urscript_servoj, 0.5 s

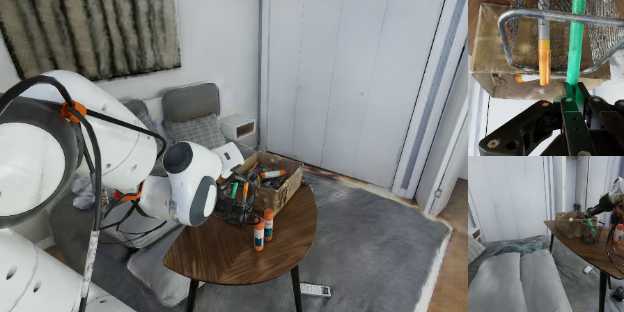R joints 5 -21 2 -163 -6 197 5, 526 85 146, 78 12 -62, -17 99 -2, 10. Camera -55 -319 603, 72 51 -47, 57 -82 -2
servoj([0.0912, -0.3630, 0.0391, -2.8498, -0.0973, 3.4304, 0.0929])
rq_move(226)

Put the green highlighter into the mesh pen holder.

servoj([0.0811, -0.2758, 0.0533, -2.8452, -0.0858, 3.5226, 0.0905])
rq_move(255)
